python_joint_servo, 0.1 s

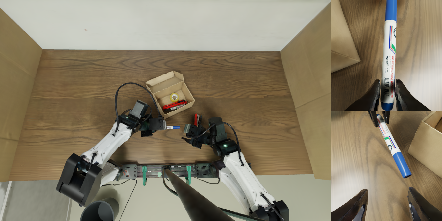R joints 16 48 20 -25 -39 -45, 179 -93 108, 28 73 -63, 95 -32 4, 45. L joints -28 80 43 -32 30 56, 215 50 91, 5 -57 -82, -100 -4 -4, 15. Camera 38 33 903, 32 -4 -95, -1 -100 3
right.servo_j([0.275, 0.845, 0.355, -0.432, -0.675, -0.783])
right.gripper.move(0.045)
left.servo_j([-0.492, 1.388, 0.749, -0.558, 0.521, 0.973])
left.gripper.move(0.015)

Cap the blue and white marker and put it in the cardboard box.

right.servo_j([0.259, 0.772, 0.319, -0.491, -0.525, -0.665])
left.servo_j([-0.548, 1.387, 0.836, -0.549, 0.456, 0.755])
left.gripper.move(0.000)
